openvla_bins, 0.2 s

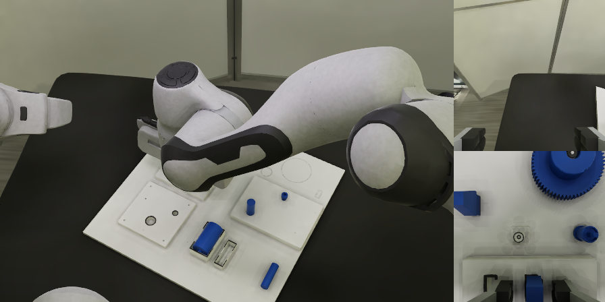R -81 48 1136, 0 61 79, 87 39 -30, 32. L -359 -79 1005, 7 -12 99, 100 7 -6, 76. Camera 955, 0 -61 -79

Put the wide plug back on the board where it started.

128 128 128 128 128 128 110 128 128 128 128 128 128 255
